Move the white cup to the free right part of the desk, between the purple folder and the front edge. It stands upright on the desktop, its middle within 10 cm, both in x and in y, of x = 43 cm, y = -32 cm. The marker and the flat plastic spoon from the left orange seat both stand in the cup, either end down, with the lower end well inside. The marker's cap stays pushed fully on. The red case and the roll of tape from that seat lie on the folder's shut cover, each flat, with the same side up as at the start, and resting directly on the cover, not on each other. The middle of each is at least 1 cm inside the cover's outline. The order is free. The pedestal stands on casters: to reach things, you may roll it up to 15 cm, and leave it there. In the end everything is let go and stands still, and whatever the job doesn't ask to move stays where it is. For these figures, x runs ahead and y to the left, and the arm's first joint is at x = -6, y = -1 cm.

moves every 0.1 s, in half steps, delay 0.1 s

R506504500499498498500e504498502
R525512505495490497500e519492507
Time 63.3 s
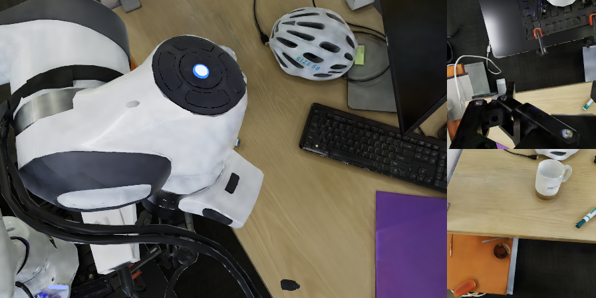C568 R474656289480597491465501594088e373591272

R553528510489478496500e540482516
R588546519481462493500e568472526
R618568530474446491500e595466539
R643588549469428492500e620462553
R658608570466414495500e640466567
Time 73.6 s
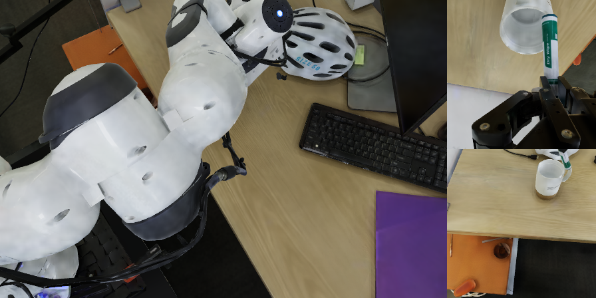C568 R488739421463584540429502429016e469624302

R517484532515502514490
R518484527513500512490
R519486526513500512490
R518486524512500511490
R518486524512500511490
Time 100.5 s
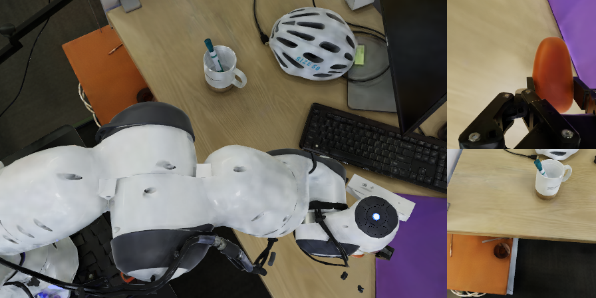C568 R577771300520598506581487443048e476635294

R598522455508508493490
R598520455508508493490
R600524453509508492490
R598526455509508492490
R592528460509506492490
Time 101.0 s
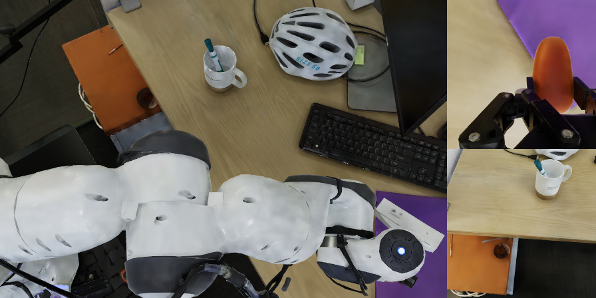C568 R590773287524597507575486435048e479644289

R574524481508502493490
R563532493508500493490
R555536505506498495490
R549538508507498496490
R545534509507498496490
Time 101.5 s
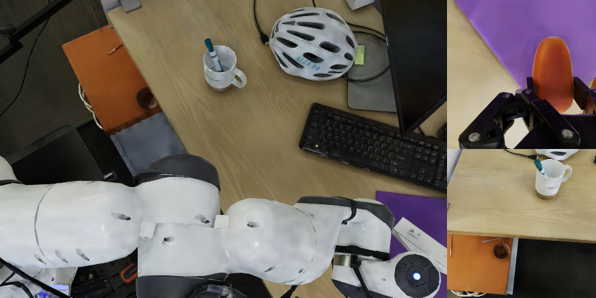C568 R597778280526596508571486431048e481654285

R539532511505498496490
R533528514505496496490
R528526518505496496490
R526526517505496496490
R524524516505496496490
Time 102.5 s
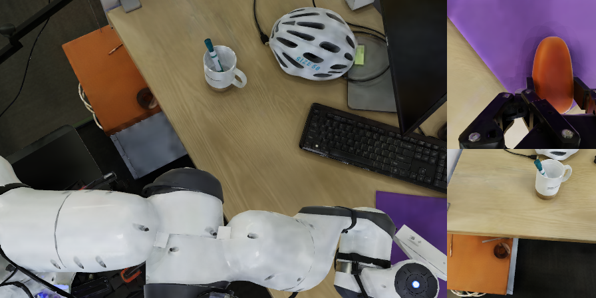C568 R600786279527596508571486430048e482665284

R519504518503496497490
R519504518503496497490
R517502517
R518498511
R514494504
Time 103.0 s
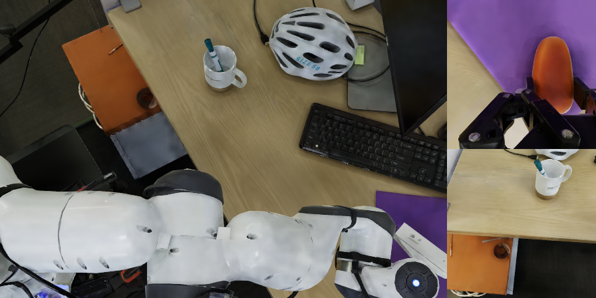C568 R601787281527596510571487431048e482667284

R510494502
R503496500
hold
hold
hold
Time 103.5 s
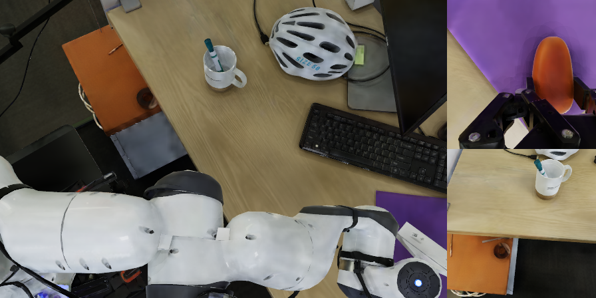C568 R602786281528596510572486432048e482668285

hold
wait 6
R497498500500500500540
R499498498500500500540
R500496500500500500540
R500496500500500500533
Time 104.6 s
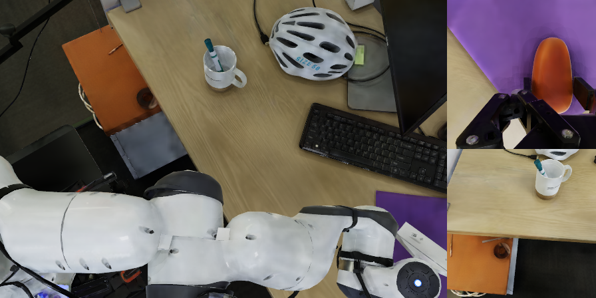C568 R602786282528596510572487432058e482668285

R500496500500500500525
R500496500500500500516
R500496500500500500508
hold
hold
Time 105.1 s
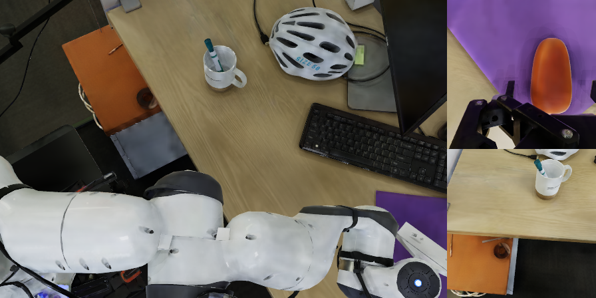C568 R602786281528596510572486432087e482668285

hold
hold
hold
hold
hold
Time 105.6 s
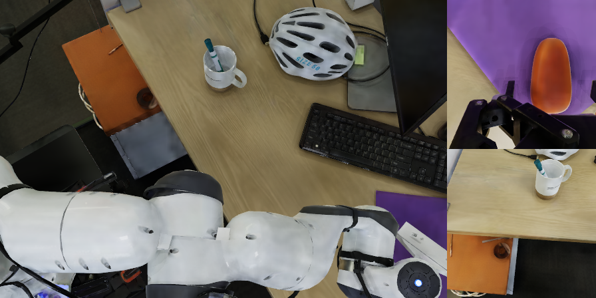C568 R602786282527596510572487432087e482666285

R493454504498496501500
R485406507497492503500
R466394524492478507500
R446400544489466512500
R425434560486456517500
R415464563483450520500
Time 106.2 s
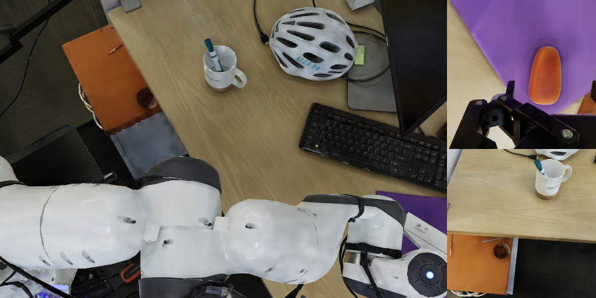C568 R599771286524596511581486442087e481653286

R413484562483448520500
R418492558484448519500
R425492554484446519500
R430488553486446517500
R433484550487446519500
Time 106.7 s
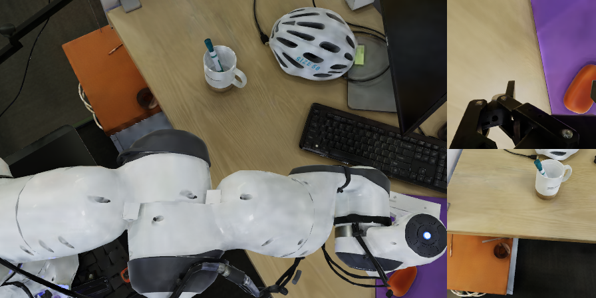C568 R585769300510599509596493473087e478642291

R435484551489446518500
R437482549489446518500
R440484550490446516500
R440484550493446517500
R440484550493446517500
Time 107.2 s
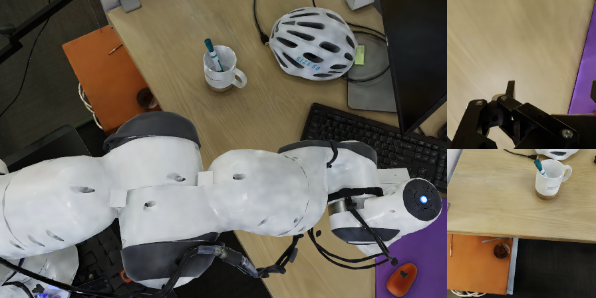C568 R573767312496600508600504507087e476636294

R438484548493446517500
R438484548495446515500
R437484549495448512500
R436484548494448511500
R454488529494462508500
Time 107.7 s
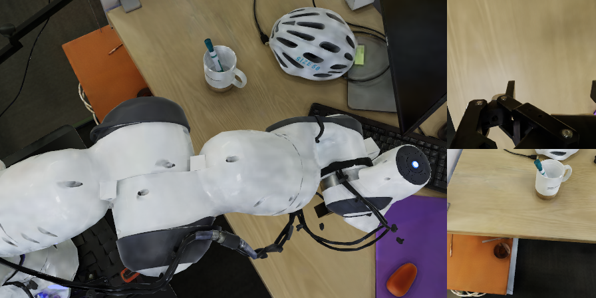C568 R559765325484599505591513539087e474632297

R451486529492462507500
R448486529494460505500e483472526
R454488524493464504500
R448486529491464502500
R445484531491462502500
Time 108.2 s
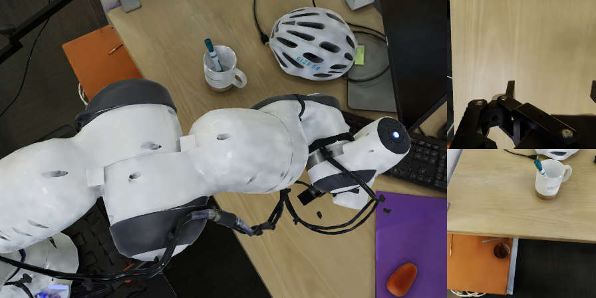C568 R548763334479598501579517559087e471627301

R447484530492464499500
R442484531490464498500
R441484533490464495500
R439484537490464495500
R463488524492474494500
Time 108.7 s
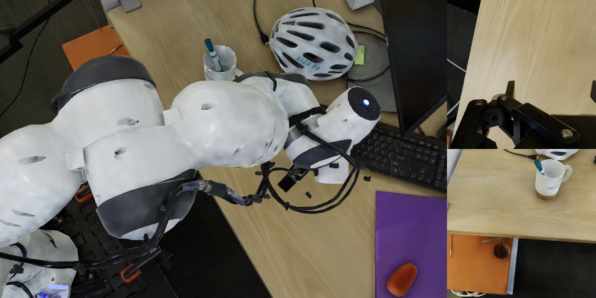C568 R534762343476597493563521575087e467622306

R464488526492474491500
R463488527491472489500
R451488535491468489500
R462488530494474490500
R461488534492474488500
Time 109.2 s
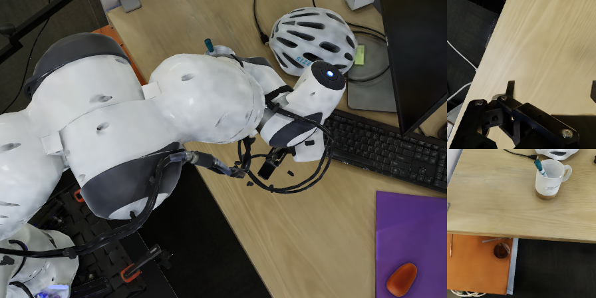C568 R521761350478597486549524584087e461616310

R461486534491472489500
R453486541491470489500
R468488536491476489500
R466486540491476489500
R464486541491476489500
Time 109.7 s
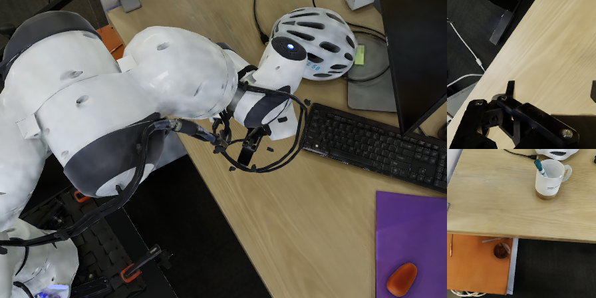C568 R508759356482596478534527590087e456612315

R456486546491472489500
R469488540492478491500
R464488541494478490500
R463488543494476490500
R456490546494472490500
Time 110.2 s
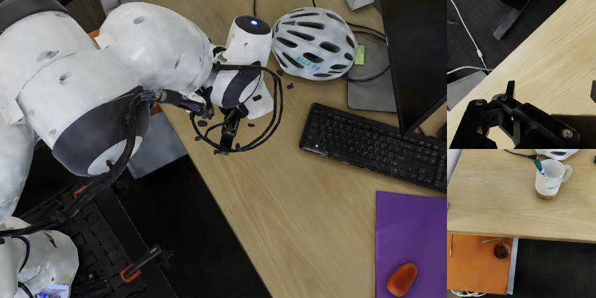C568 R496758363486595472517530594087e451610319

R472490540494478490500
R469494543496476490500e472492529
R465496546498472489500
R464498547501470489500
R458502552504464489500
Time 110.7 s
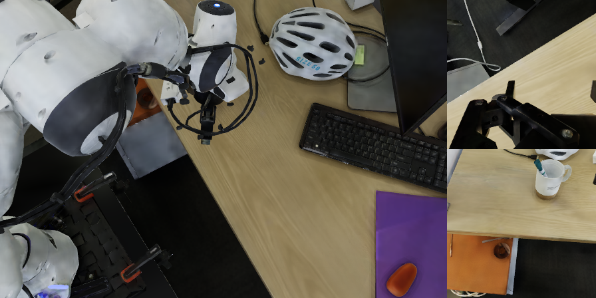C568 R483759370492594468501532595087e446608323

R453506556506460489500
R464506550508464491500
R461510552509462489500
R459512554512458490500
R472510548512466490500
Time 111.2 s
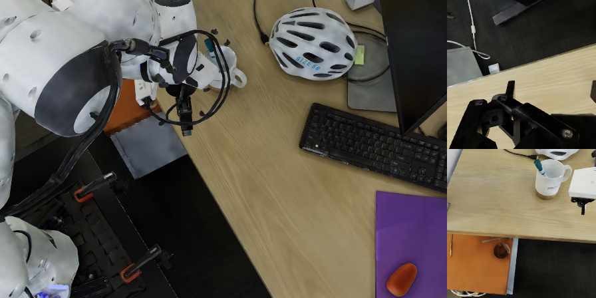C568 R470762377501595470479530593087e442607327

R465514551514462488500
R462516554516458488500
R477512547514468488500
R470516547515468487500
R468520552518464484500
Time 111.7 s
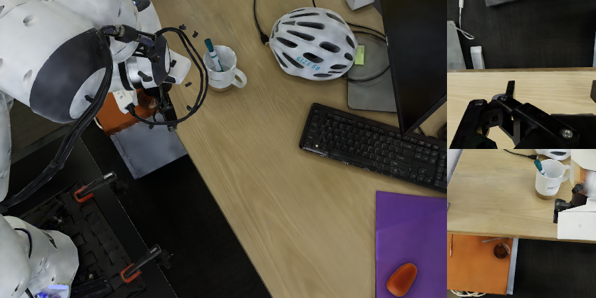C568 R459765381510597477457525587087e438607331

R459528559521458482500
R446536563520454480500
R444546567520456480500
R444554572518460481500
R458552568517470486500
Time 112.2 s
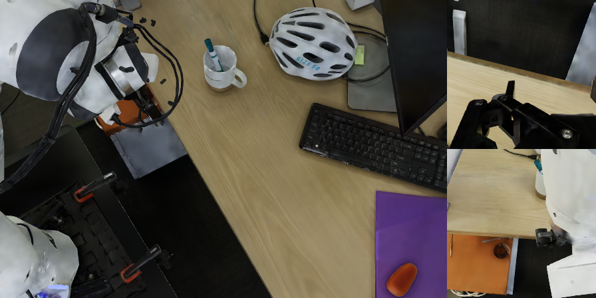C568 R446771387524597491435523573087e431609338

R466560574517474486500
R474568583518476484500
R474578592521478485500
R483568581516484488500
R485574584518490490500e472578572
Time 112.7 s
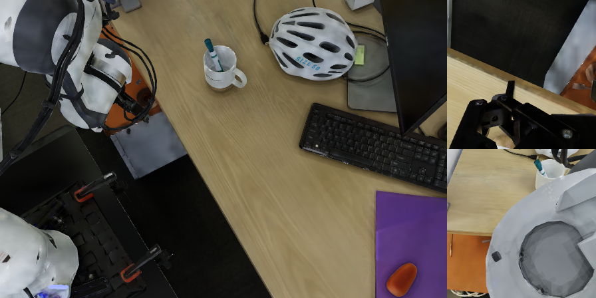C568 R436779394532595502426524563087e425615347

R489580589518492490500e474586570
R487588596519494489500
R491578584518496490500
R495586586519500491500
R499590588520504493500
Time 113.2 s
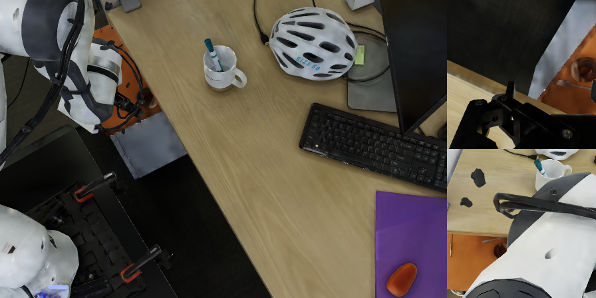C568 R431789402536593510424523561087e421625356

R502598594523506493500
R502586585522506494500
R498590586521506497500
R498594589523508499500
R499598594524510498500
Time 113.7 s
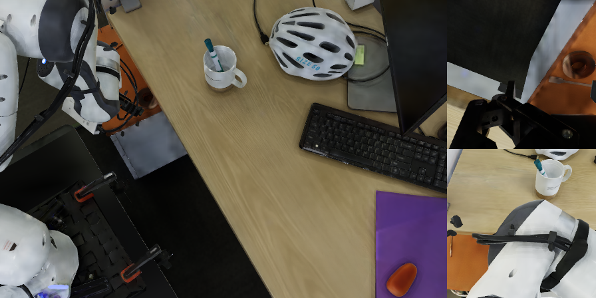C568 R430801410537591516427518566087e421637362

R498588584521510497500
R499584578520510499500
R498576574520508499500
R499568569520506499500
R501560565517506498500
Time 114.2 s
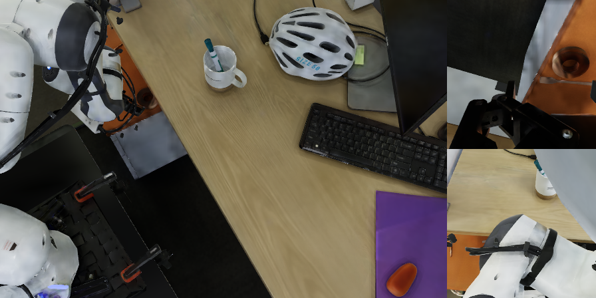C568 R429812418538590520431513571087e421649366

R503554558517504498500
R502548554516504497500
R502544548514504498500
R501540547514504498500e504556505
R502538546514502498500
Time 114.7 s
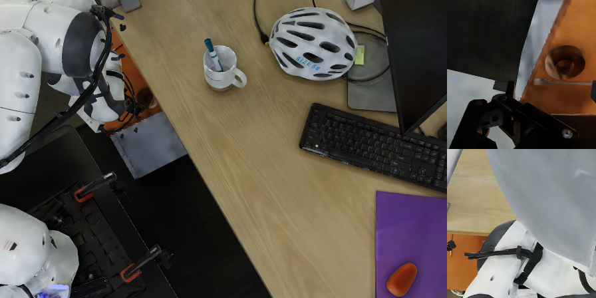C568 R428817422539589523433511573087e421655367

R504538544514502498500
R506534540513504500500
R509530535510504499500
R509526532510502499500
R509522529510502499500
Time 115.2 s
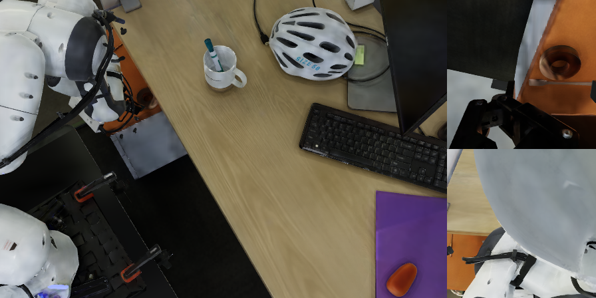C568 R428819424539589524433509574087e421659367

R509522529508502501500
R508520528508502501500
R508520525507502499500
R507514520
R505508515
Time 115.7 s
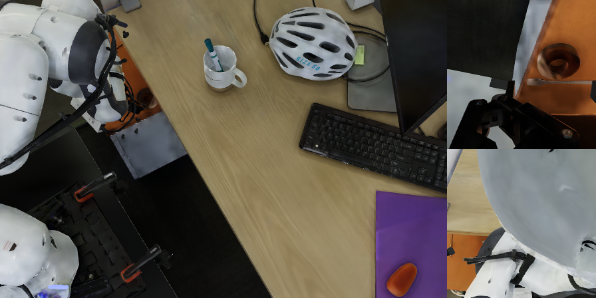C568 R429822426540588527434507575087e421661367

R501500510
R500496506
R500494500
R500494497
R499496496
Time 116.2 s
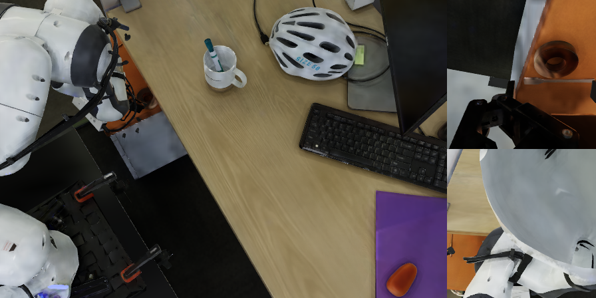C568 R428823428540588527434506575087e421664368

R499496496
R499496496
R499496496
R499496496
R499496496
R499496496
R498510507503502500500
R496522517506504500500
R495532525508506501500
R494540529508506501500
R495546531508504501500
R495544528507504502500
R497540527507504502500
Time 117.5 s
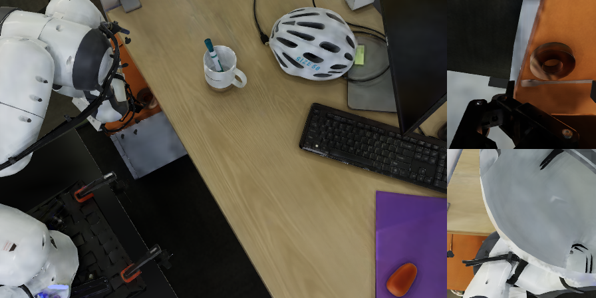C568 R428826430540587529436504577087e421667368

R498536525507504502500
R498534525507502502500
R498534525508502501500e506546495
R497530521506502500500e508542493
R499526517
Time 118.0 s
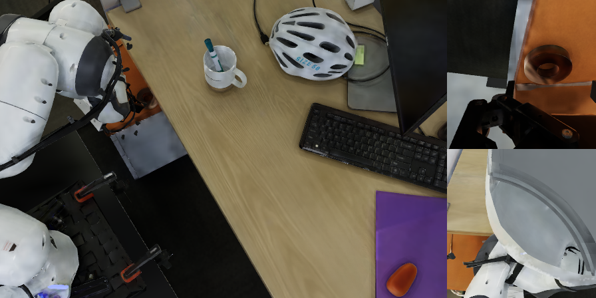C568 R427829433541586531437502578087e421671367

R500522513
R504518510
R504516510
R502516509
R502514506
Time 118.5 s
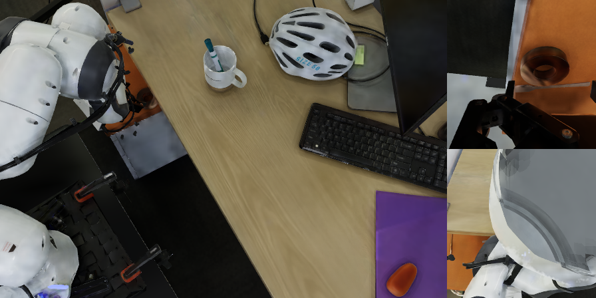C568 R427830434541586531438501578087e422673367

R501512504
R500506503
hold
hold
hold
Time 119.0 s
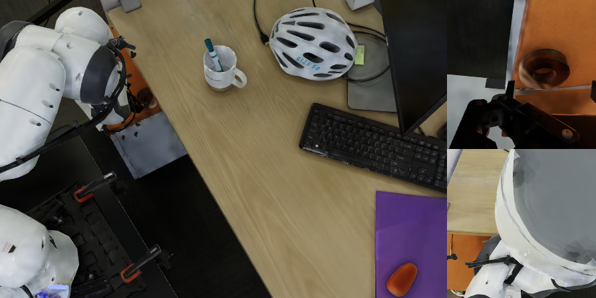C568 R427832434540586532438500578087e422676367

hold
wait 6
R512508505503510497500
R525518513505518493500
R535530520508526491500
R535542522508530491500
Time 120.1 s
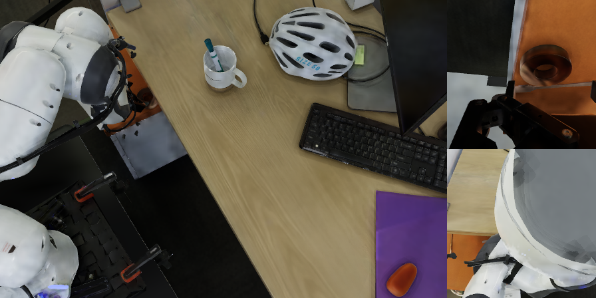C568 R430832436544584531441501581087e422677367

R523542517506524492500
R516544515506518495500
R513542515505514496500
R513540515505510496500
R512532514502508496500
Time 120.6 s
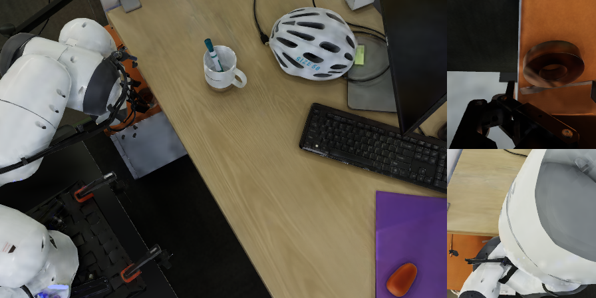C568 R434838438549582529450500586087e421684365

R509530511502506496500
R506528510500506497500
R505528509
R505528509
R505528509
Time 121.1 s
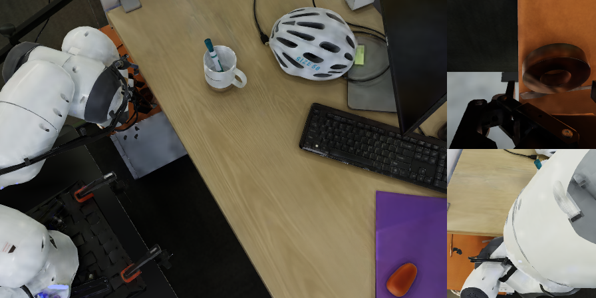C568 R436841439550582528451500587087e421689364

R502524506e478532496
R501518504e479524497
R498514504
R495510507
R495508507
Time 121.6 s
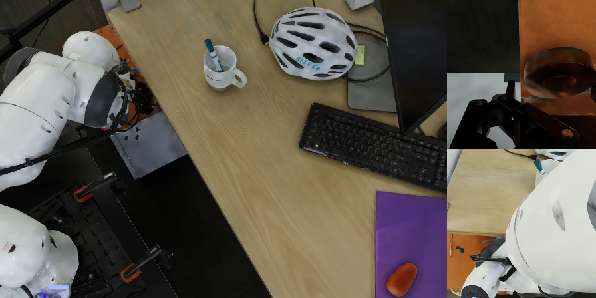C568 R437843439551581527453501588087e420692363

R495508507
R494508505
R495506504
R498504501
hold
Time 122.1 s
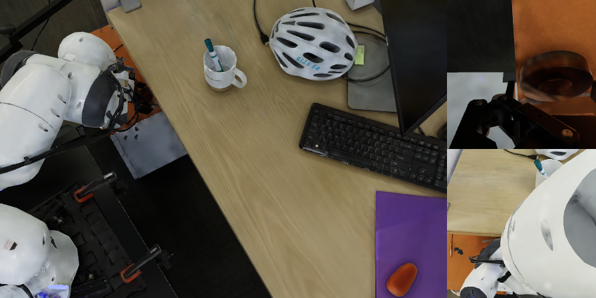C568 R436844440552581527452501588087e418693363

hold
hold
hold
hold
hold
R500500497500500500460
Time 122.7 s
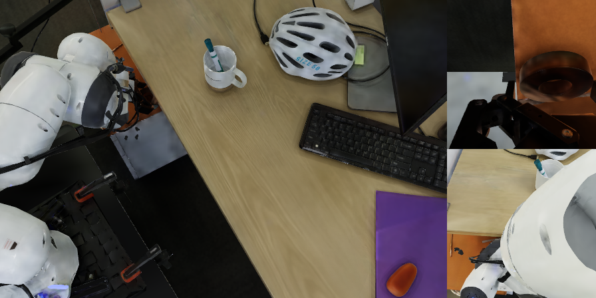C568 R436844440552581528452501588087e418694363

R500500497500500500460
R500500497500500500460
R500500497500500500460
R500500497500500500460
R500500497500500500460
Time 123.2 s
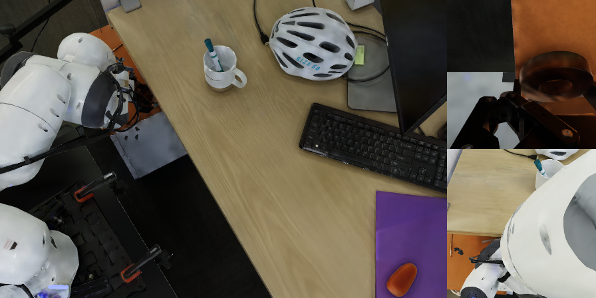C568 R436844440552581528452501588074e418694363

R500500497500500500460
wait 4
R489472491498500504490
R478446484495500507490
R469418474490502516490
R463394466488502523490
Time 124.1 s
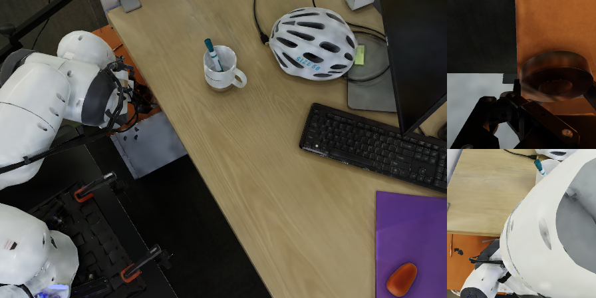C568 R434842438549583526452501587074e420688364

R462380450483504533490
R465374435479504540490
R467370422476502542490
R469370416476502542490
R471368411479502537490
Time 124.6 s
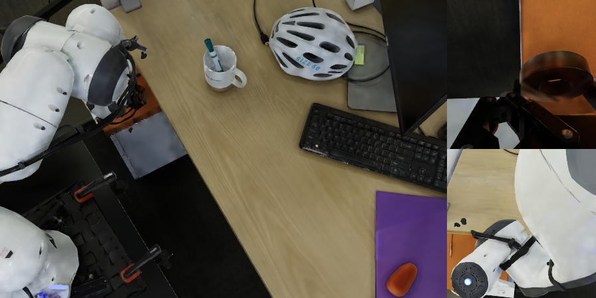C568 R428827432531593518454498589074e429670365

R471366411481504533490
R473358407482506528490
R474348406484506524490
R493344400486508520490
R501378422489504512490
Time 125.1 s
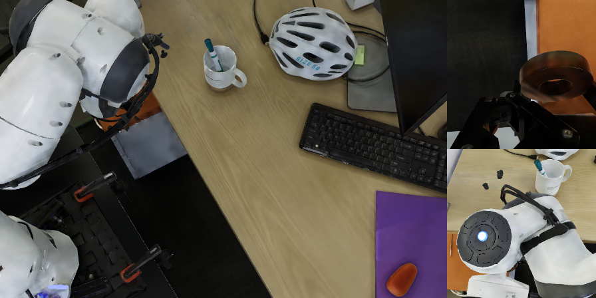C568 R424806419511599508459497591074e442649357

R517380416489506509490
R542388414491508508490
R565386407492510507490
R580398415494508502490e510390414
R585414424497506500490e503406424
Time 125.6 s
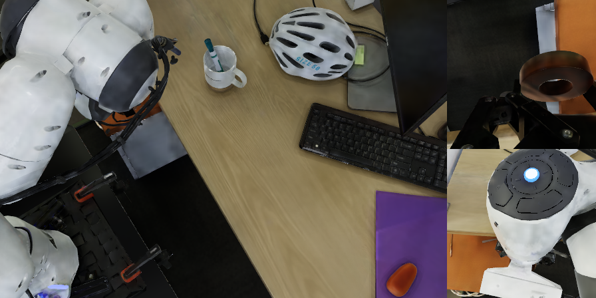C568 R432787403504600501466500594074e448629343

R578428435497504497490
R551448458
R552454465499502496490
R559458467499504496490
R571458463500504494490
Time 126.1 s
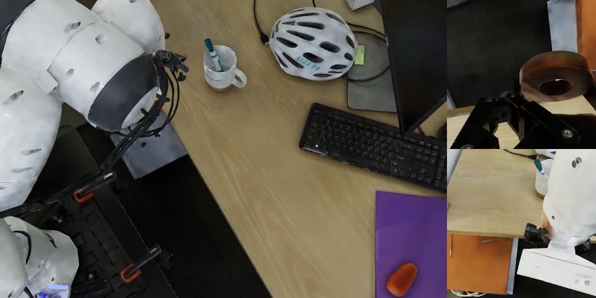C568 R444779393504600500470502595074e451620333

R584456459500504494490
R588456455500504494490
R588456455500506494490
R587458457499506493490
R585460458499506493490
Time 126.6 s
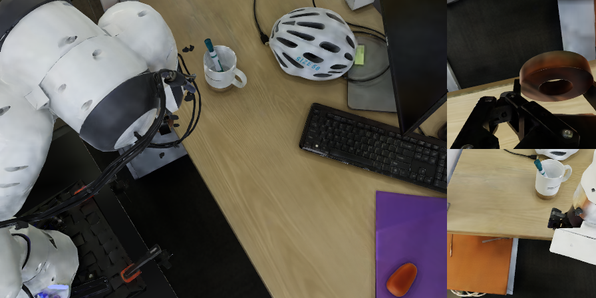C568 R460775384507600499475503597074e453615325

R584462459499506493490
R585466461499506493490
R587468459501506492490
R587470459501506492490
R589470460501506492490
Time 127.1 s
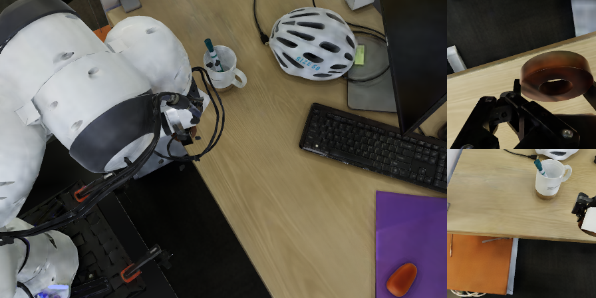C568 R475772375511599498481504598074e454612319

R591472461499506490490
R593472464499506490490e493486482
R596476467499506490490
R599478470499506490490
R597480472499506490490
